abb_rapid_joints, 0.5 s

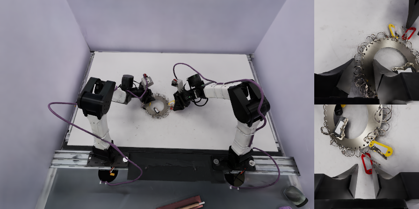R joints 28 110 61 -11 -37 -13, 302 -34 31, 7 72 -69, 79 -46 -40, 32. L joints -13 111 45 29 47 23, 375 104 34, 37 -83 -42, -89 -44 9, 43. Camera -186 41 880, 51 3 -86, 3 -100 -2
T_ROB_R: MoveAbsJ [28.0,110.3,60.9,-11.0,-36.6,-12.9], vmax, fine, tool0;
T_ROB_R: g_MoveTo 32.0;
T_ROB_L: MoveAbsJ [-13.0,111.1,45.0,29.0,47.2,23.1], vmax, fine, tool0;
T_ROB_L: g_MoveTo 42.6;

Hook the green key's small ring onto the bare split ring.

T_ROB_R: MoveAbsJ [22.1,98.0,55.8,-16.8,-30.6,-6.6], vmax, fine, tool0;
T_ROB_R: g_MoveTo 25.0;
T_ROB_L: MoveAbsJ [-13.0,111.8,44.3,28.7,45.6,23.6], vmax, fine, tool0;
T_ROB_L: g_MoveTo 32.0;
